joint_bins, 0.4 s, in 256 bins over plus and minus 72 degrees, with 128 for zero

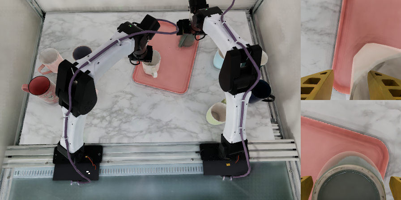R joints 14 133 116 -44 6 10, 558 -196 80, 48 0 -87, 1 -100 1, 87. L joints -36 125 110 -61 -9 -28, 403 36 96, 28 -3 -96, -12 -99 0, 37. Camera -34 7 810, 32 -1 -95, -2 -100 0

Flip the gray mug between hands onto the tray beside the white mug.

128 128 127 128 128 128 239 128 127 127 129 128 127 105
